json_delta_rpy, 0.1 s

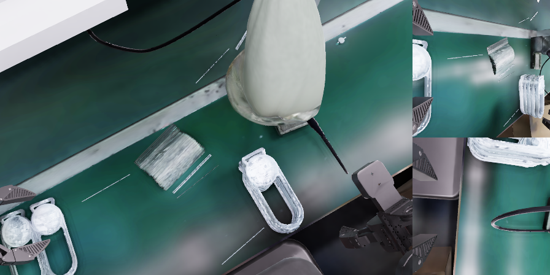R 103 -320 50, 20 -1 -98, 8 -100 2, 82. L 412 228 61, -9 -73 -67, -99 13 0, 90. Camera 146 11 1051, 25 -14 -96, -49 -87 0

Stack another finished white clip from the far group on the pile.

{"left": {"position": {"x": 0.1, "y": -0.2, "z": -0.7}, "grip": 0.84}}
